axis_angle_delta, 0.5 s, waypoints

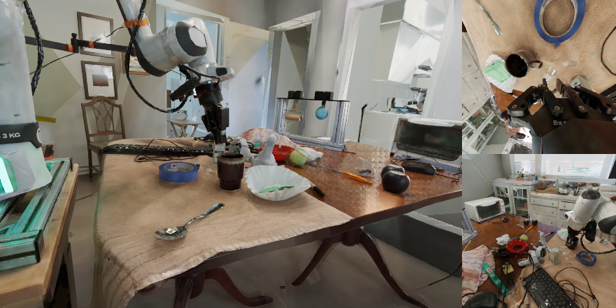R 499 -20 111, 20 -25 -95, -7 96 -27, 30. Camera 197 -658 236, 46 86 -23, 89 -46 6

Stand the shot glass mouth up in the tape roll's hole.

position: 0.3 1.2 -0.9; rotation: -0.34 -0.42 -0.84 4.3; gripper: 3.0
